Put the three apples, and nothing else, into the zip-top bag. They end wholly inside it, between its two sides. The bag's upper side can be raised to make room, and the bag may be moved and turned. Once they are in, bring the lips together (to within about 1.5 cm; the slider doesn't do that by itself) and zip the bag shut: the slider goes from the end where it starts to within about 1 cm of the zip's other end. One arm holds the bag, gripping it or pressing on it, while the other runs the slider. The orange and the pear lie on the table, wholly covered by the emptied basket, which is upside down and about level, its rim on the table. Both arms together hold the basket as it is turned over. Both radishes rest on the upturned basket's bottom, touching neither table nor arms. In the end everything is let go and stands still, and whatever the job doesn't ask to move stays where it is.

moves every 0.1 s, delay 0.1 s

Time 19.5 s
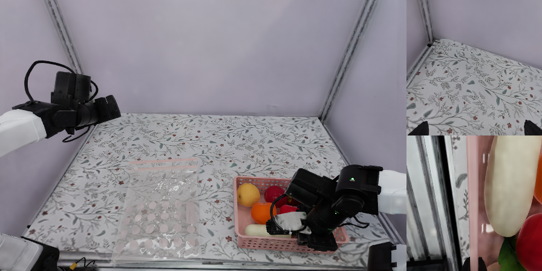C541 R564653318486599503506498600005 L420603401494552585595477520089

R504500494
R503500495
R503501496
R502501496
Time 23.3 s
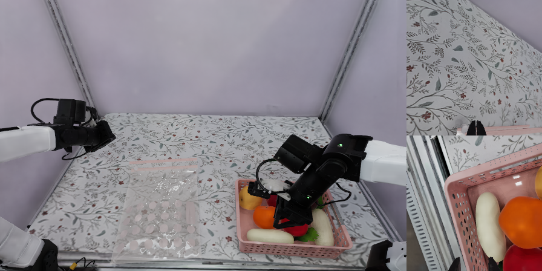C541 R544638327462592490534524591024 L420634402529565571582445516000

R448478555503515519500 L507512493496507480500
R451478554503514519500 L506507493497507481500
R450479557503514519500 L505505490497507480500
R450479559502514519500 L506503487496507480500
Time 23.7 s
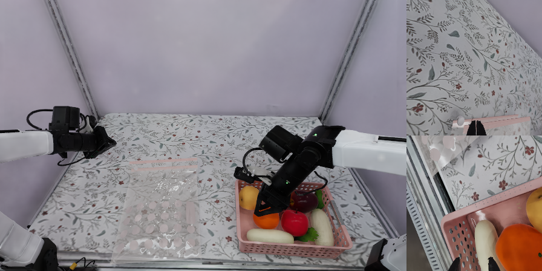C541 R533639336453587486544537582024 L421638399543562565572432517000

R453479558503513518500 L506501486496507480500
R454480560503514518500 L506503484496507480500
R455480561502514518500 L506506482496507479500
R458480560503513518500 L505507481496507480500
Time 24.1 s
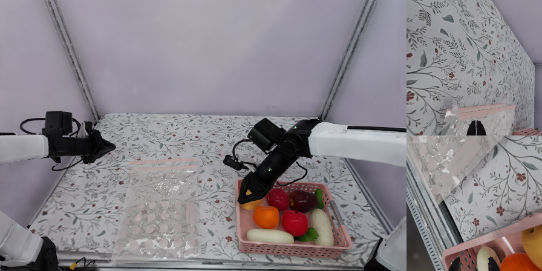C541 R525640344445582484550548572024 L421639396554557562561423518000

R459480563502513518500 L505511479496507479500
R461481564501513518500 L505513478497508478500
R464480562502512518500 L505514479498507479500
R465482564502512518500 L505517478498507478500
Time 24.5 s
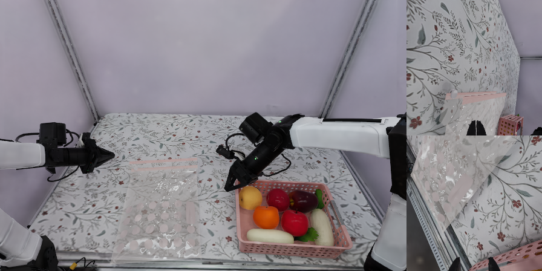C541 R516641356437575482554560559024 L421645389565551556548415522000

R467484564501512518500 L506517478499507478500
R469483561502511517500 L505514480500507480500
R472488563501511517500 L504517485502506484500
R475491562501511517500 L504518491504505488500
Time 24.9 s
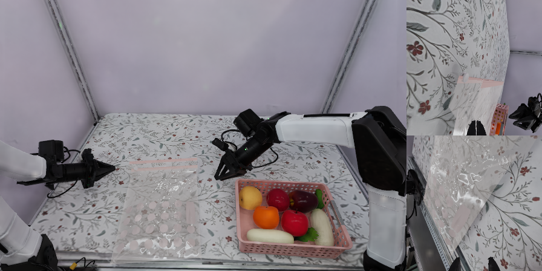C541 R510644366429568480555571545024 L421653383575542552533409525000

R478491559502510516500 L503516495504505491500
R481496559502509516500 L503508497504504494500
R483498559502509516500 L501497499505503495500
R483496557504508516500 L501492500506502496500
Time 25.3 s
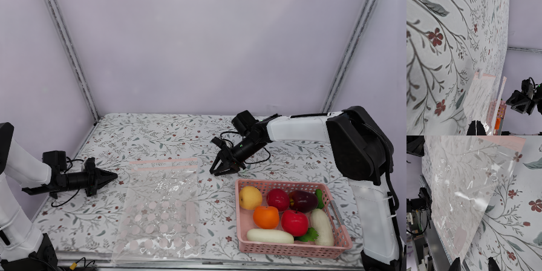C541 R507650376423560479553580529024 L422659382577538551529408524000

R486500557504508516500 L501494498504502496500
R487499554504508515500 L501496496502502496500
R487496552506507515500 L501497496501502496500
R488492548507506513500 L501498496500502497500
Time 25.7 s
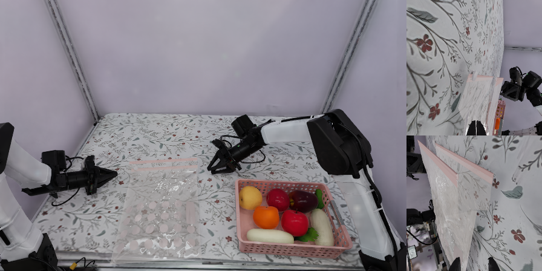C541 R505658385417552478549586515024 L422657383578535552528406521000

R490491541510505511500 L501499497
R491489535513504510500 L501500498
R492490531514503509500
R493491529515502508500
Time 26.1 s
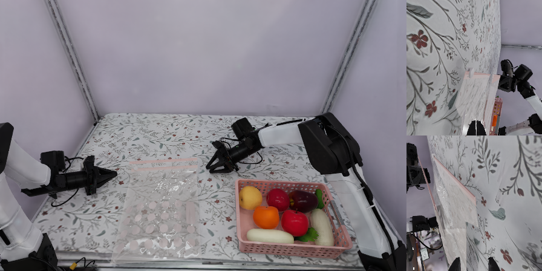C541 R504660389414547479546588510024 L422657382580533551526406520000

R495494528514502507500
R496495528514503506500
R496493529514503506500
R495492529515503506500
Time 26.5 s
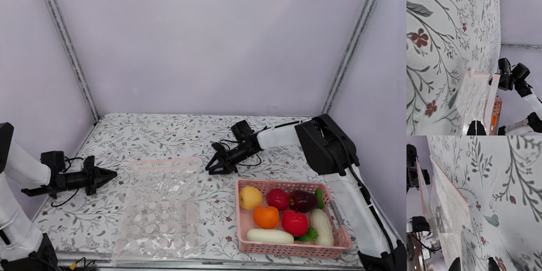C541 R503663389414546479545589509024 L422657382580533550526406520000

R496490528515503506500
R496489527515502506500
R496486527515502506500
R496486526514502506500
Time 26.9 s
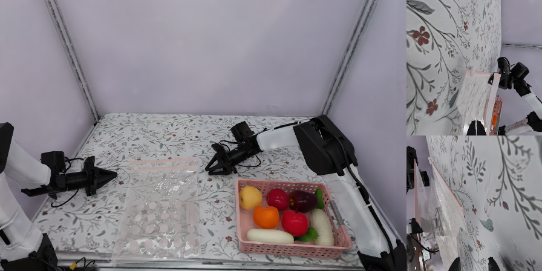C541 R503665390414546479545589509024 L422657381580533550526406521000

R496486526514502506500
R496485527515502505500
R496485525514502505500
R496487520513502504500
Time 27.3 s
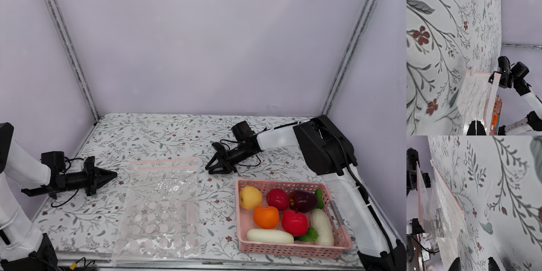C541 R503663393412544481543590512024 L422657381580533550526406521000

R496492513510501503500
R497496508507501501500
R498498504505500500500
R499499502
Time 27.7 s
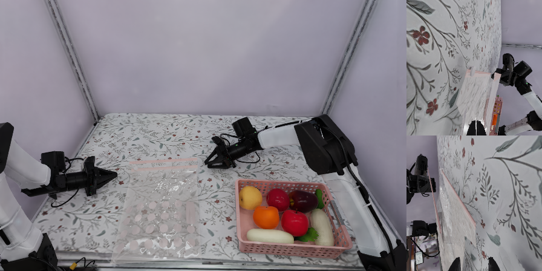C541 R502662396411543486541589518024 L422657381580533550526406521000

hold
hold
R499498499
R499498499
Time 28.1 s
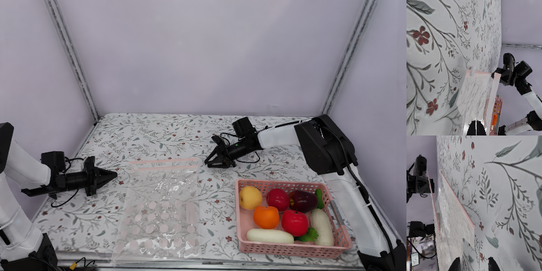C541 R502662397411544486541589520024 L422657381580533550526406521000

R499499498
R500499498
hold
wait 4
R493506497500500500500 L501500502501500500505
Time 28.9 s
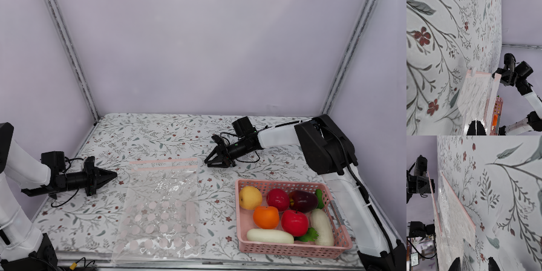C541 R502661397411544486541589520024 L422657381580534550527406521000

R485512496501499501500 L502501503
R478516496502498501500 L503501504
R472521495502498501500 L504502504
R470520495 L505501504
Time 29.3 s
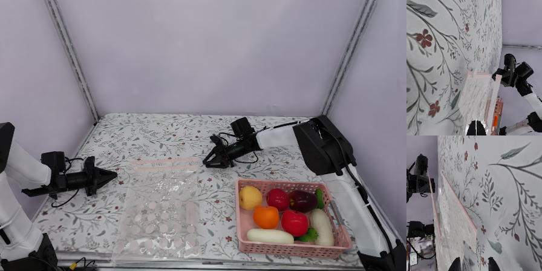C541 R499663396411544486540589522024 L422658382579534551527406521000

R471514496 L506501505
R474506500 L506501505
R474501503 L507501505
R481495504502502503495 L507501505
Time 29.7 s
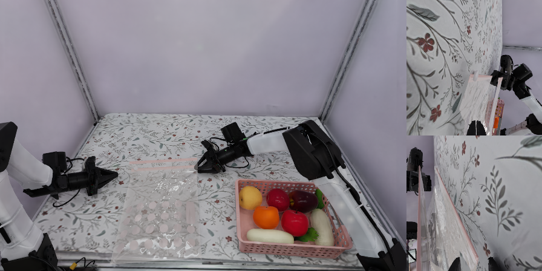C541 R491665394411544484540589523024 L423659383579534551527406521000

R487492503501502505495 L507501506
R493489502500501507490 L507501506
R495485503501501508490 L506500506
R497483500500500509492 L506500506
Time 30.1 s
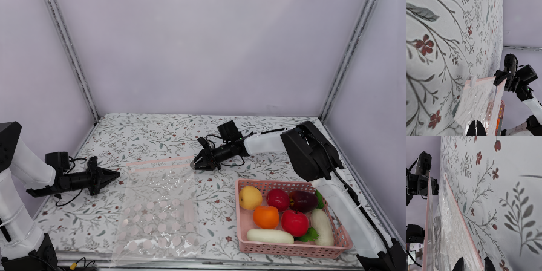C541 R488663395409540487536590524010 L424660384579534551527406521000

R498480498500499510495 L506500505
R498475498501498511495 L513503509
R497470498502498512495 L519505512
R497472499502498509496 L523506515
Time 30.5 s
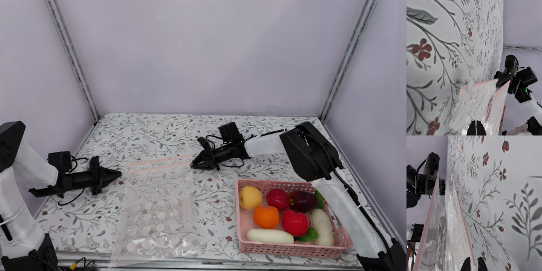C541 R487661394407534485530592523004 L426661385579534550527406522000

R498477499503499506500 L523504517
R500484500502500504500 L516491517503499498500
R500489501502501502500 L509479515504498497500
R501491501502501502505 L503468512505498497500
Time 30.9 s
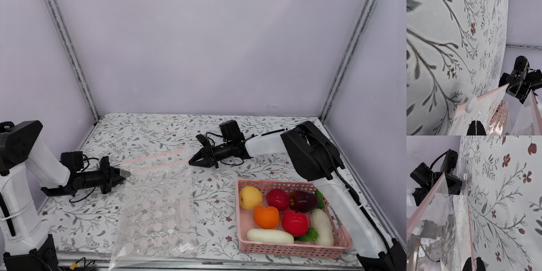C541 R486657394406530484525594524002 L432663389580534549526406523000

R501493501 L500463508505499496500
R501493501 L500457504506499496500
R501495501 L501457500505500496500
R500497500 L502461495503501496500
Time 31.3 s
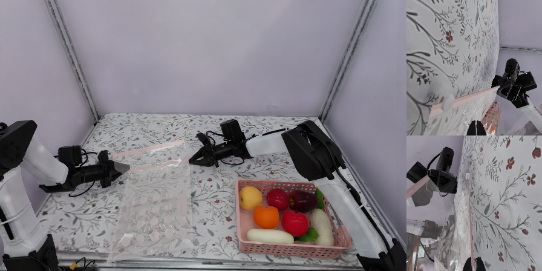C541 R487655394405529485525594526002 L431653391579531553525405518000

L503466489502502495500
L503471485501502495500
R500503500 L504473482500502494500
R501505499 L505482482499503495500
